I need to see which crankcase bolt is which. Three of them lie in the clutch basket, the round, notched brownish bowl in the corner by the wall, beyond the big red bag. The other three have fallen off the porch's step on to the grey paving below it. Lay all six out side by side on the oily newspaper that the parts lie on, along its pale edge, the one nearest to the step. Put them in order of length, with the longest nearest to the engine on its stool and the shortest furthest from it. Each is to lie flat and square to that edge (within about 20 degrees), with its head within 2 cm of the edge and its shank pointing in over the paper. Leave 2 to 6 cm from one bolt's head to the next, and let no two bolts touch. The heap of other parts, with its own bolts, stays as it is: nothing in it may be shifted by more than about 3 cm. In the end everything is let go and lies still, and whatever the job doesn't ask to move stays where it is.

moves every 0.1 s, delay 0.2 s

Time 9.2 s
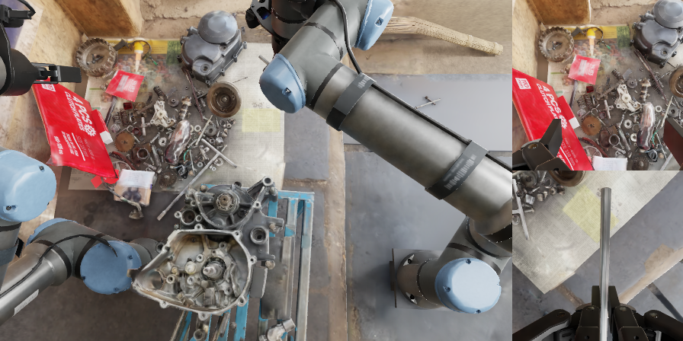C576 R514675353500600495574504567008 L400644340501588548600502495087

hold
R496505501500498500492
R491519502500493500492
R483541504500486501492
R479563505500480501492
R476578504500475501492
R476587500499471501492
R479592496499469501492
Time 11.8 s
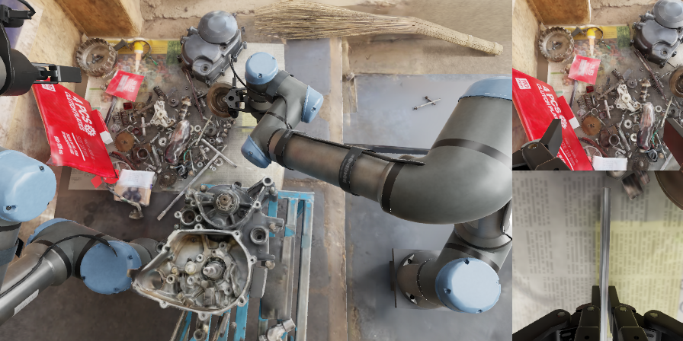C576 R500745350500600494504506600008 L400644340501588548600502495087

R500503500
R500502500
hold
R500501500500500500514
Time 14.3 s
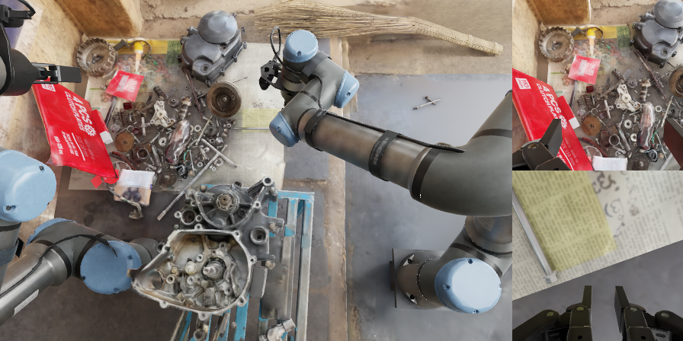C576 R525740363499600495548505587022 L400644340501588548600502495087

R595500520501546499500
R591500514500544499500
R585500508500542499500
R575500503500537498500
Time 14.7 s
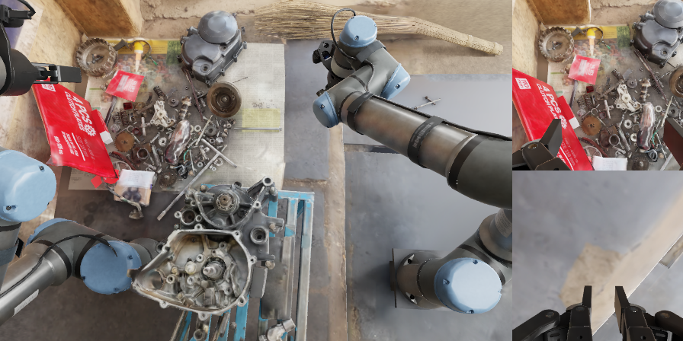C576 R558740371498600496588503548022 L400644340501588548600502495087

R563501500501531499500
R548500499501523499500
R530501498500515500500
R514500499500507499500
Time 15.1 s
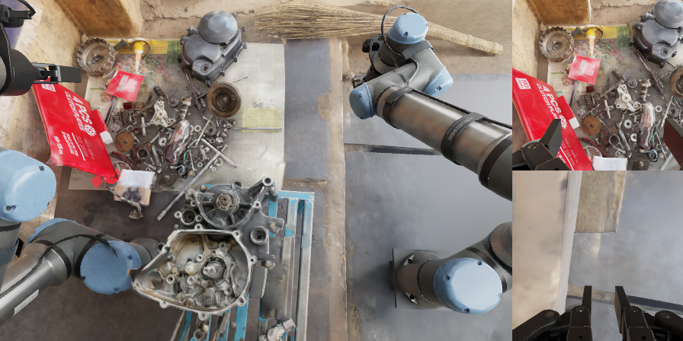C576 R584740372498600498600502505022 L400644340501588548600502495087

R504501499
hold
hold
hold
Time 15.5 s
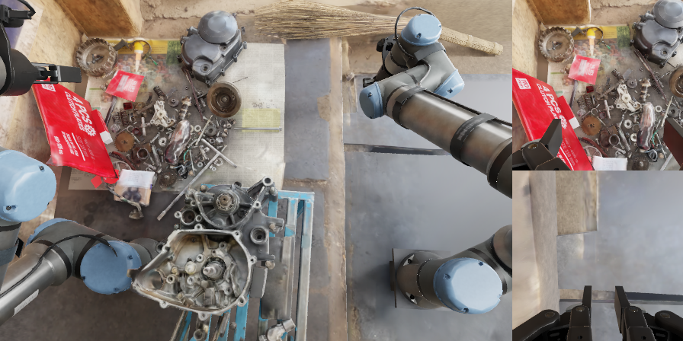C576 R589740372499600498600501496022 L400644340501588548600502495087

hold
R505503503500502500500
R516511509500510500500
R533522518500521500500
R549532525500532499500
R563541529500539499500
R575548528500543499500
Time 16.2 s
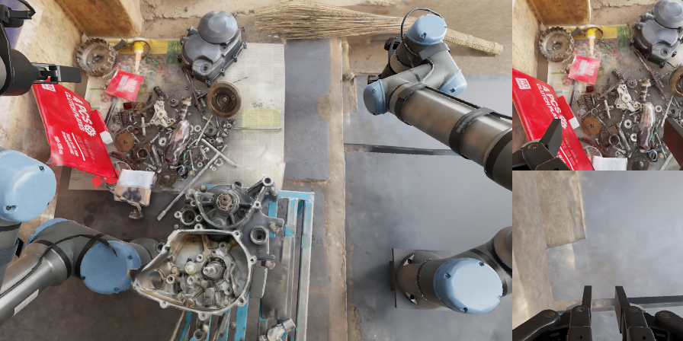C576 R596745376498600498598501480022 L400644340501588548600502495087

R582553524500546499500
R584554517500546499500
R580552511500543499500
R572546504500537499500
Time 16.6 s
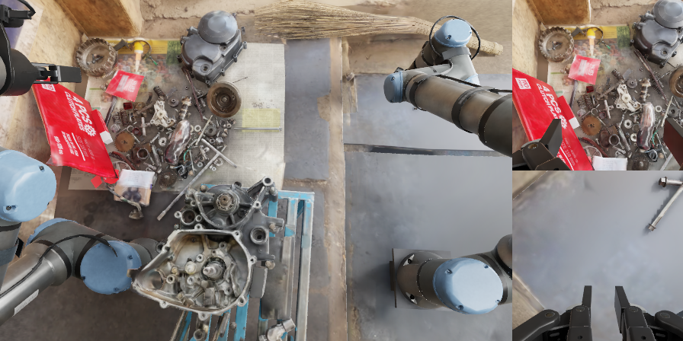C576 R623762385499600499574500432022 L400644340501588548600502495087

R557537501500529499500
R537524499500519500500
R517511499500509500500
R504503499
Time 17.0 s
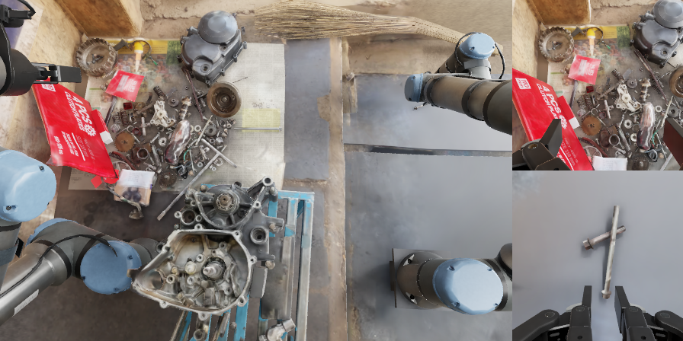C576 R647777387500600499538500407022 L400644340501588548600502495087

hold
hold
hold
hold
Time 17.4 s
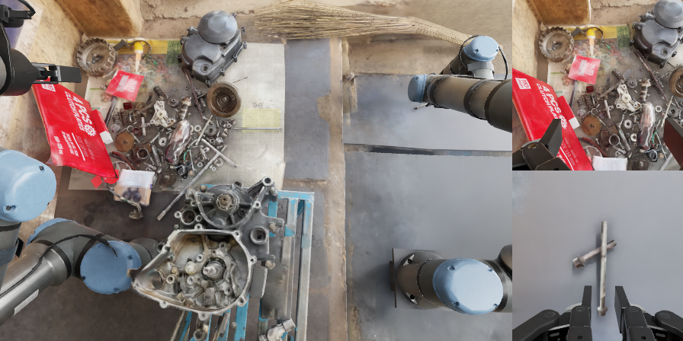C576 R649779386500600500533500406022 L400644340501588548600502495087

R500506500
R501511500
R501514500
R501511501
R501509501
R501509501
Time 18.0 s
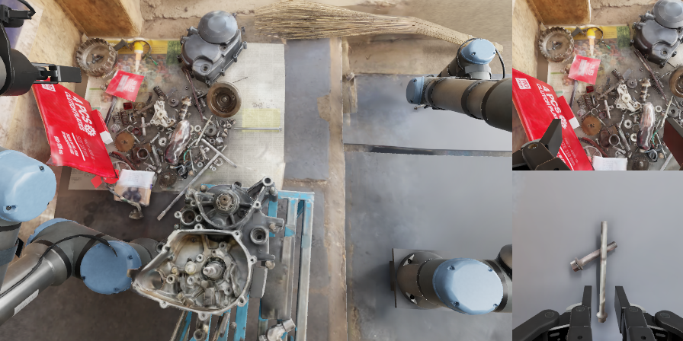C576 R649782386500600499533499406022 L400644340501588548600502495087

R501508500
R501506500
R501503501
R501502500
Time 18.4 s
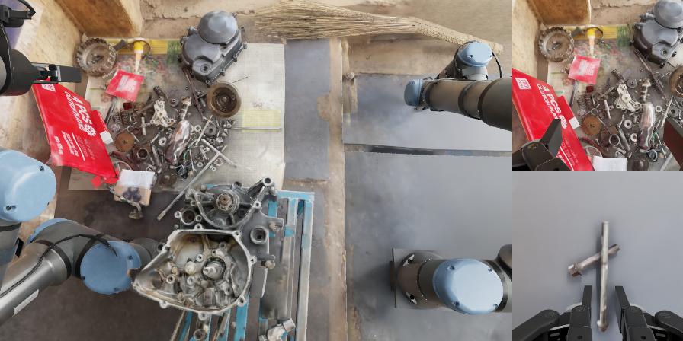C576 R649785386500600499533499406022 L400644340501588548600502495087

hold
hold
R501501500500499500478
R501501500500499500478
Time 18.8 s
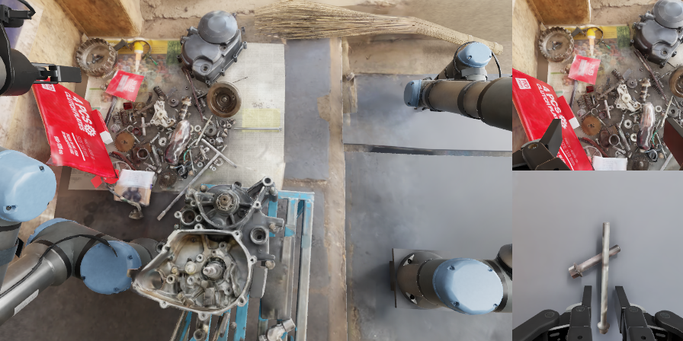C576 R649786386500600499533500406022 L400644340501588548600502495087

R501500500500500500479
R500499500500500500494
R500499500501500500495
R500500501501500500495
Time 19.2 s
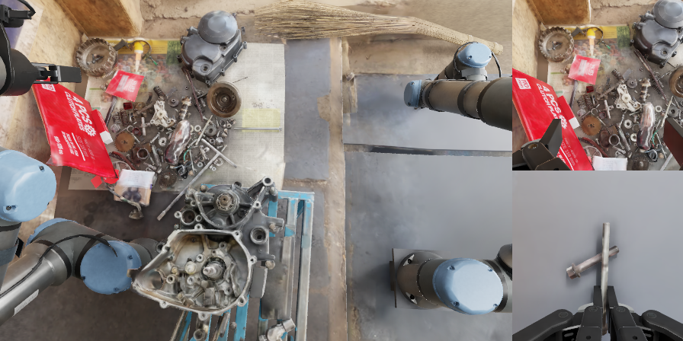C576 R649786386500600499534499406006 L400644340501588548600502495087

hold
hold
hold
hold
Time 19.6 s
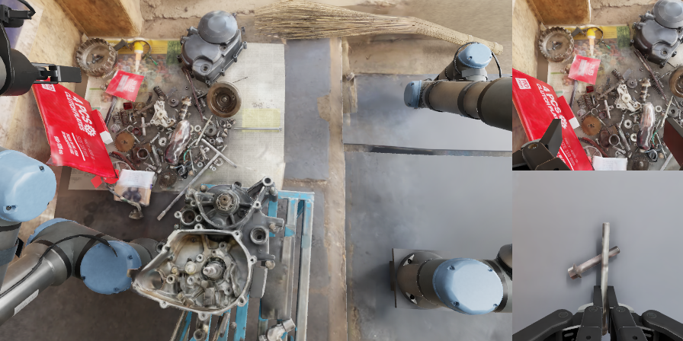C576 R649786387500600500533500406005 L400644340501588548600502495087

R500494500
R500488500
R500482499
R500482500
R500488500
R500495500
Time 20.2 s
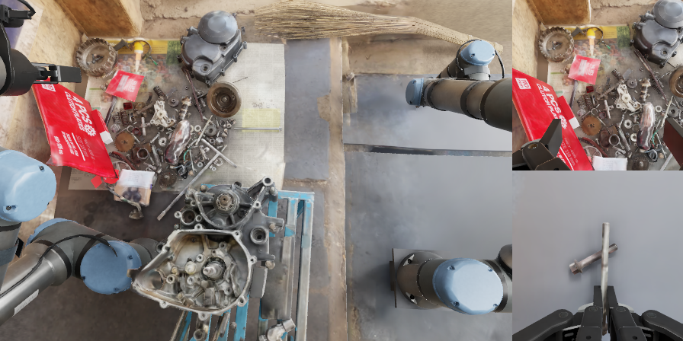C576 R649782386500600500533500406005 L400644340501588548600502495087

hold
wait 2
R496497501500497500495
R485491502500491500495
R468482504499482500495
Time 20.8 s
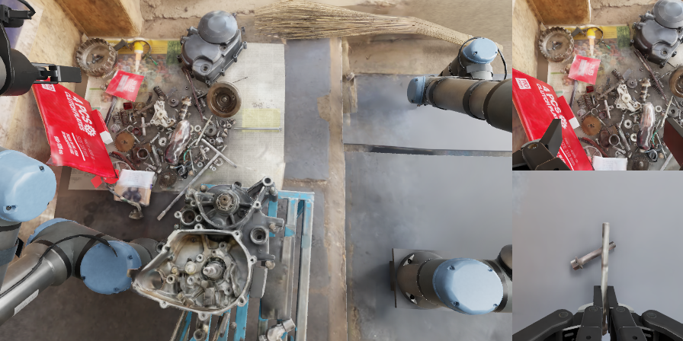C576 R649780386500600500534500406005 L400644340501588548600502495087

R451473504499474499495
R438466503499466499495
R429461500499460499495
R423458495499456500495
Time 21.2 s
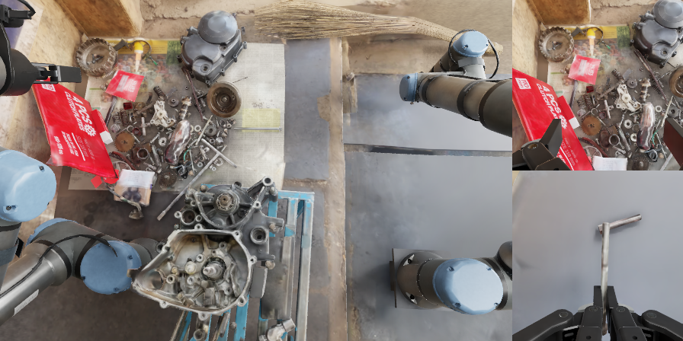C576 R638773388500600499555499416005 L400644340501588548600502495087

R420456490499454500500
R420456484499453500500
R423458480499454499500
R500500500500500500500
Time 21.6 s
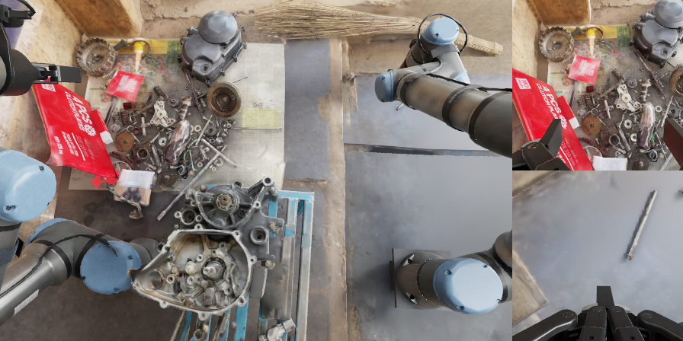C576 R610758386501600499590498457000 L400644340501588548600502495087

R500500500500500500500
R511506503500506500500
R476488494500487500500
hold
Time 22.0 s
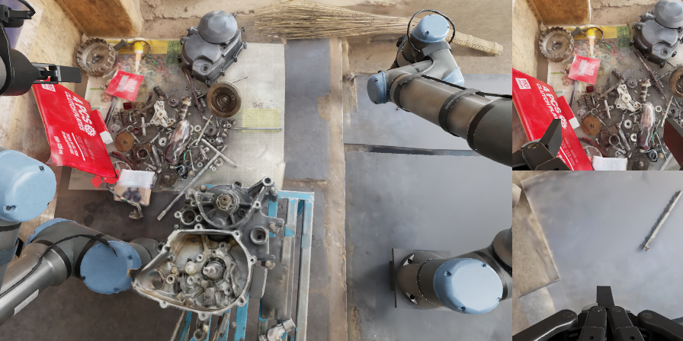C576 R603754384502600498596498472000 L400644340501588548600502495087

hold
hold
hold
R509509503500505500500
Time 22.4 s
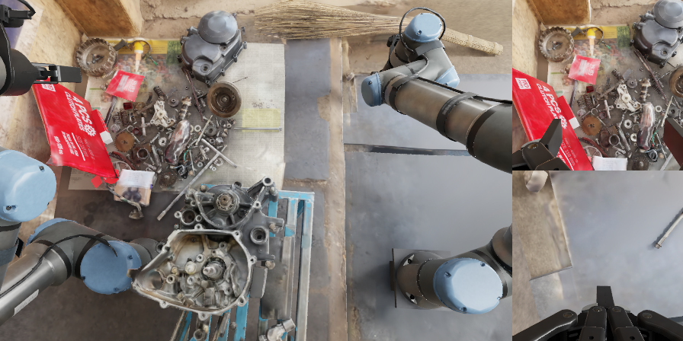C576 R600752383502600499597498477000 L400644340501588548600502495087

R532527511500518500500
R561550519501534501500
R581565520501544501500
R580565513501543501500
R559548506501531501500
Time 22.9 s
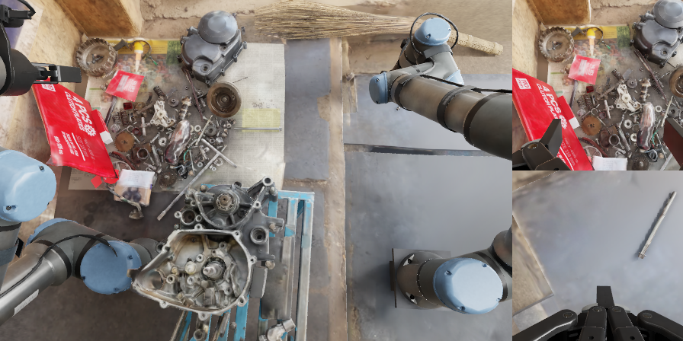C576 R613764387501600499588499453000 L400644340501588548600502495087

R528523502501515501500
R507506501500504500500
hold
hold
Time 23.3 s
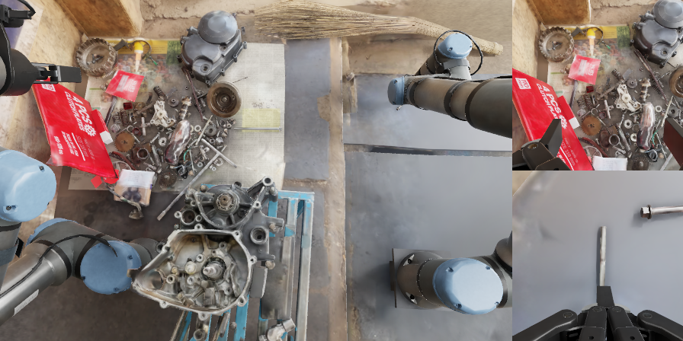C576 R632779389500600500567500426000 L400644340501588548600502495087

hold
hold
R500505501500500500522
R501510501500500500522
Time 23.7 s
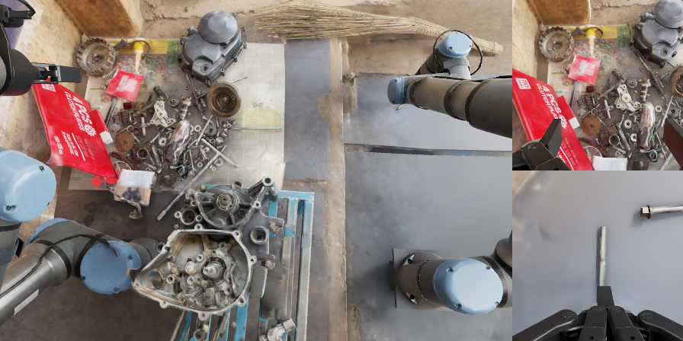C576 R632779389500600499567500425000 L400644340501588548600502495087

R501513501501500500521
R501511500501500500508
R501510500
R501510499
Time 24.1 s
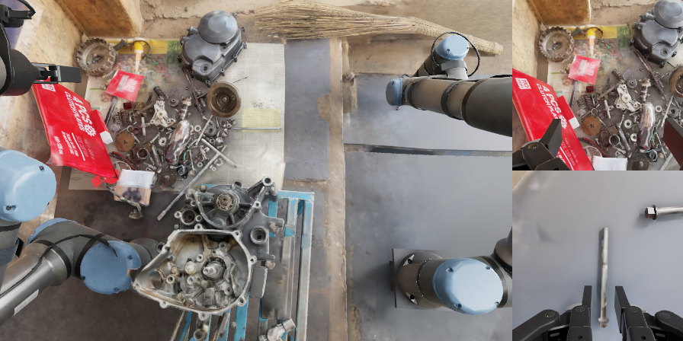C576 R632782390500600500567500425022 L400644340501588548600502495087

R501509500
R501505500
R501503500
hold
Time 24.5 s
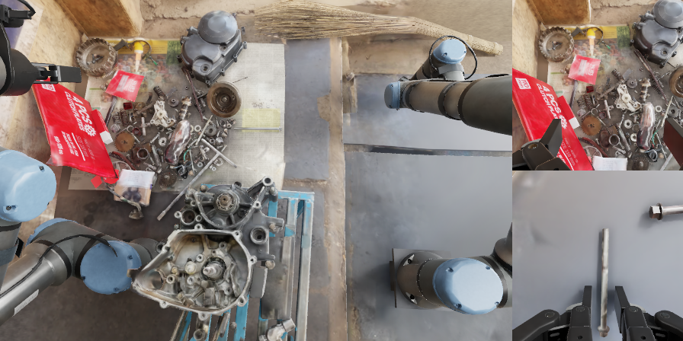C576 R632785390500600500567500425022 L400644340501588548600502495087

hold
hold
R501501500499500500478
R501501500499500500478
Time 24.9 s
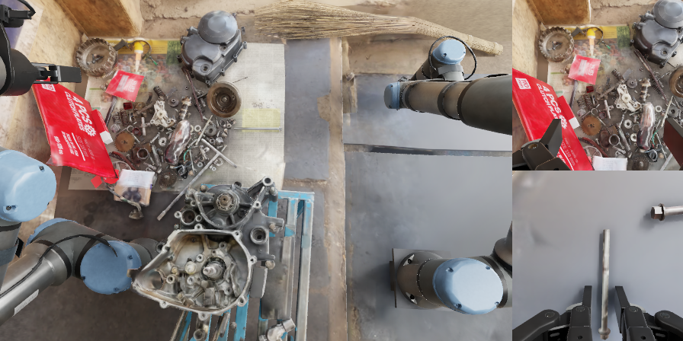C576 R632786390500600500567500425022 L400644340501588548600502495087

R500501500500500500479
R500500500500500500495
R500500500500500500495
R500499500500500500495
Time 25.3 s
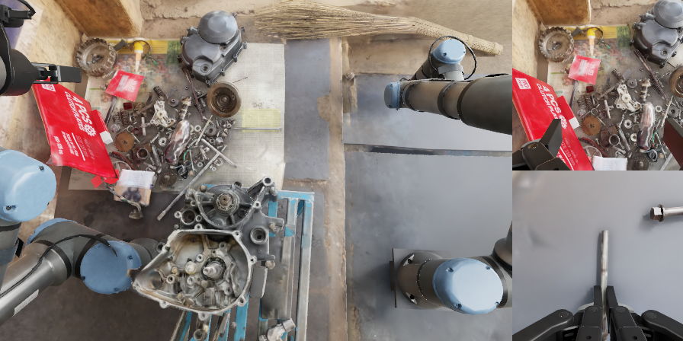C576 R632786390500600500567500425005 L400644340501588548600502495087

hold
hold
hold
hold
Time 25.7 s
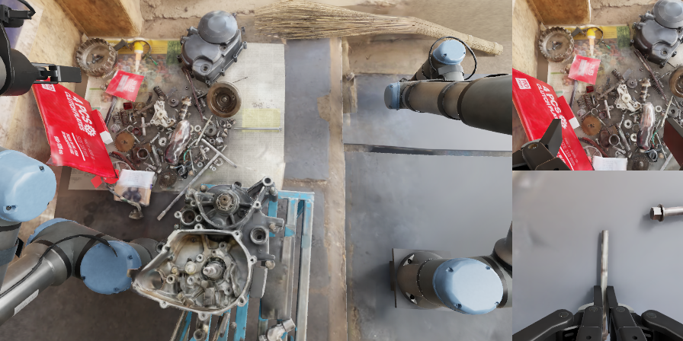C576 R632786390500600500567500425005 L400644340501588548600502495087

R500494500
R500488501
R500483500
R500483500
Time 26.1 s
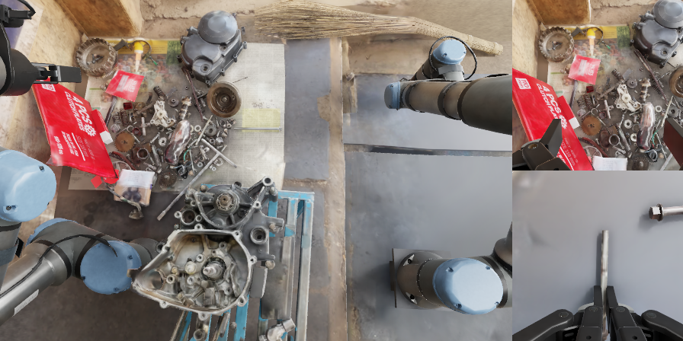C576 R632785390500600500567500425005 L400644340501588548600502495087

R500489500
R500495500
hold
hold
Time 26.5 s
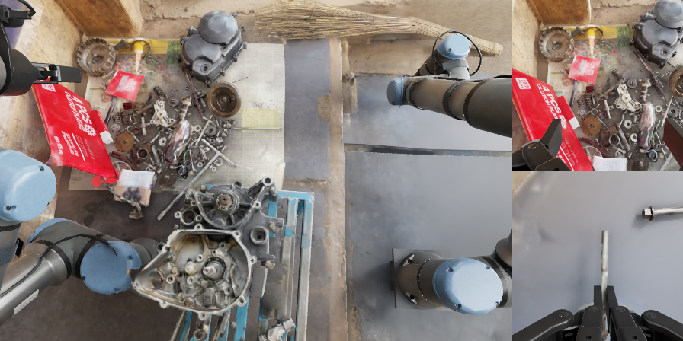C576 R632780390500600500567500425005 L400644340501588548600502495087

hold
R493495501500496500495
R477482501500487500495
R453465500500475500495
R433449497500464500495
R420439491500456500495
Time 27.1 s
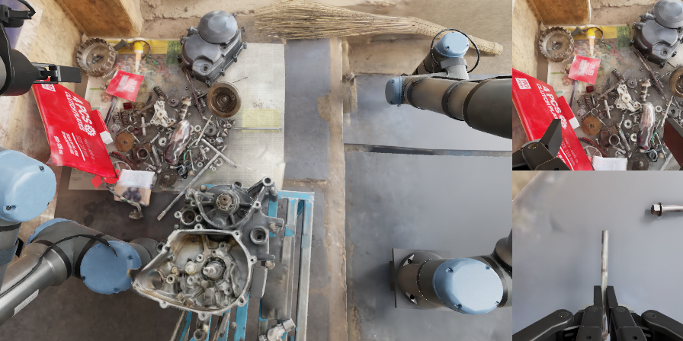C576 R628776390500600500573500432005 L400644340501588548600502495087

R416435484500452500495
R419437477500452500495
R429444474500457500495
R444455475500465500495
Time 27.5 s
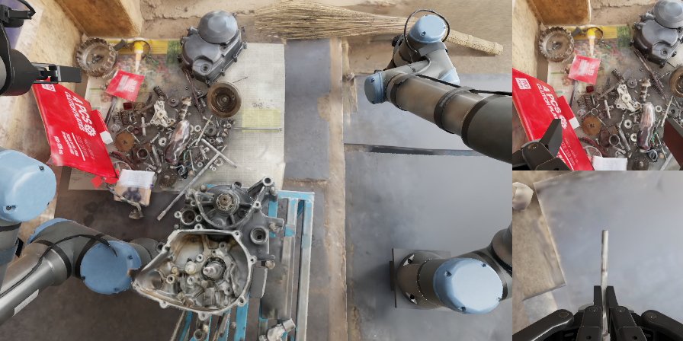C576 R600755386500600500598500479005 L400644340501588548600502495087

R465472482500478500495
R484488491500490500495
R496498497
hold
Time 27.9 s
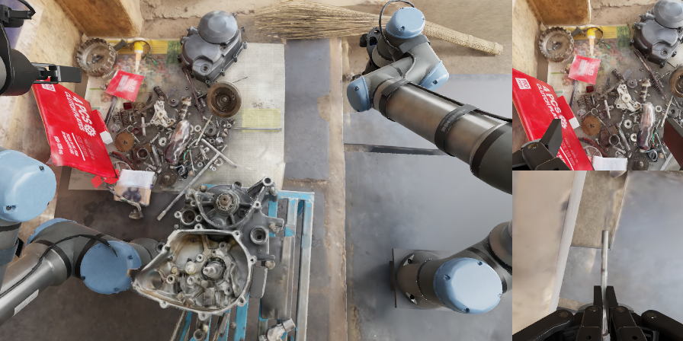C576 R582740379500600500598500518005 L400644340501588548600502495087

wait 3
R494500501500497500495
R480500501500490500495
R460500501500480500495
R440501499500470500495
R424502495500462500495
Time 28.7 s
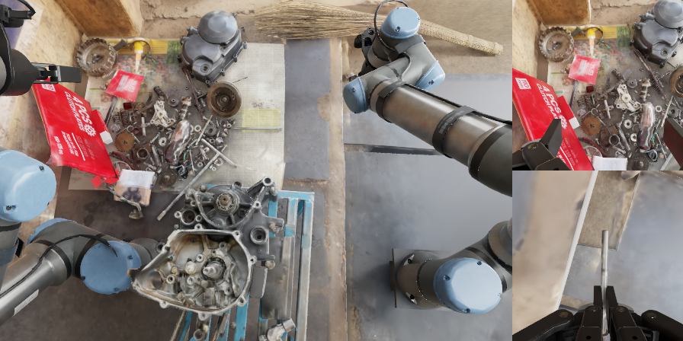C576 R577740379500600500596500527005 L400644340501588548600502495087

R411502490500456500495
R405503483499453500495
R403503478499452500495
R407504472500453499495
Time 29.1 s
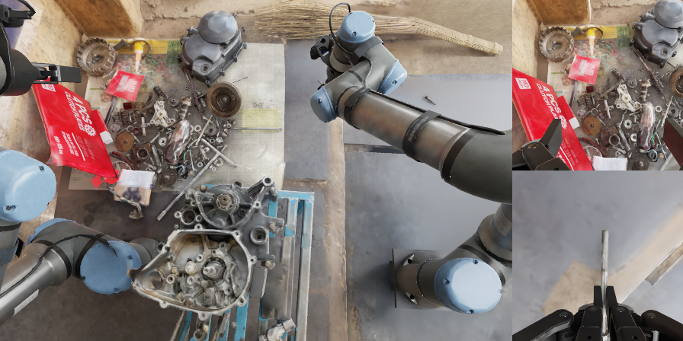C576 R550740376500600501573500568005 L400644340501588548600502495087

R414503470500457499495
R427503470500463499495
R444503475499472500495
R466503483500482500495
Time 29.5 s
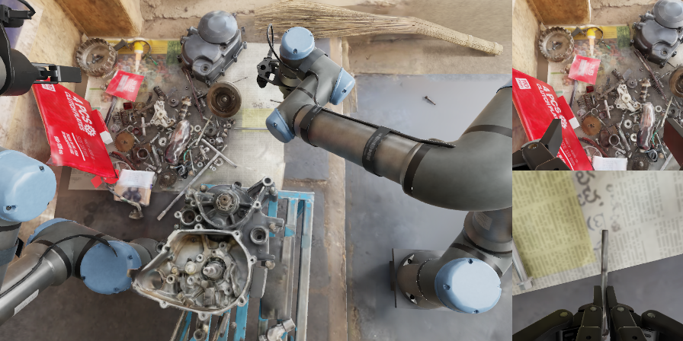C576 R517741367500600500525500597005 L400644340501588548600502495087

R485502492500492500495
R497501498
hold
hold
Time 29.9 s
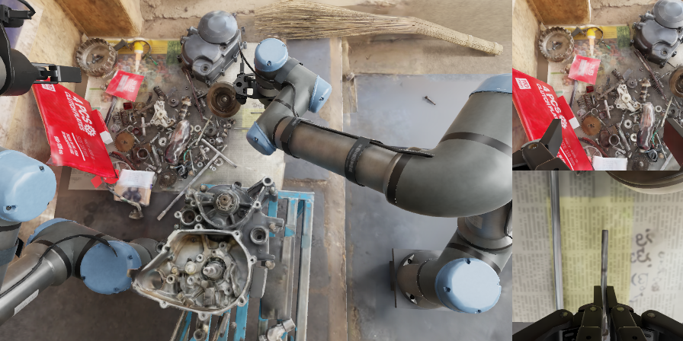C576 R505741361500600500504500600005 L400644340501588548600502495087

hold
R500506501
R499510501
R499512501
R500511500
R501510499
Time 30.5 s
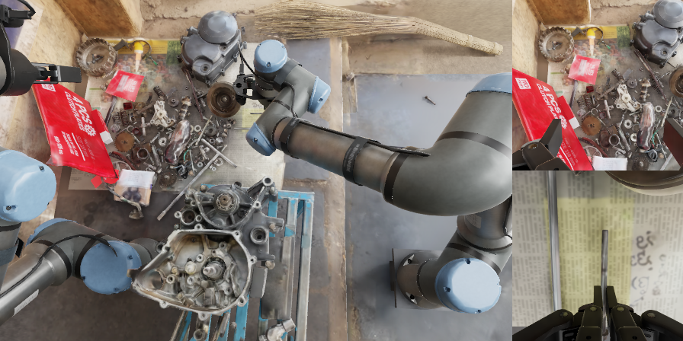C576 R505743362500600500504500600005 L400644340501588548600502495087

R501507499
R501505499
R500504500
R500503500
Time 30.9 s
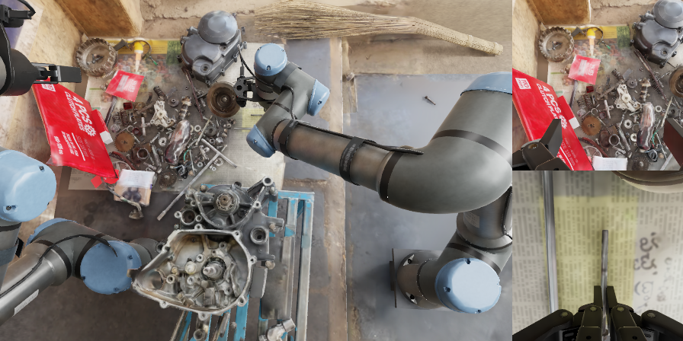C576 R505746361500600500504500600005 L400644340501588548600502495087

R500502500
R500500500500500500517
R500500500500500500517
R500494500500500500517
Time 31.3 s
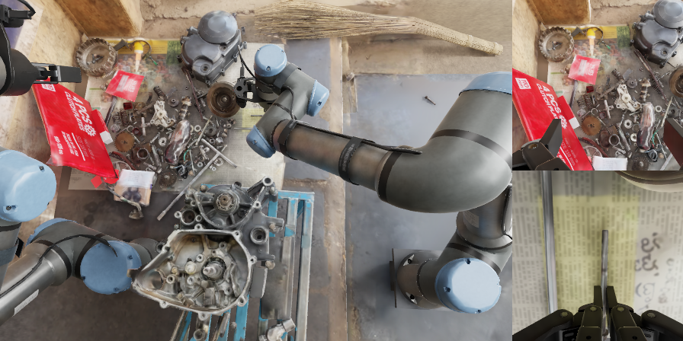C576 R505747361500600500504500600005 L400644340501588548600502495087

R500488500500500500506
R500482500
R499482500
R499488500
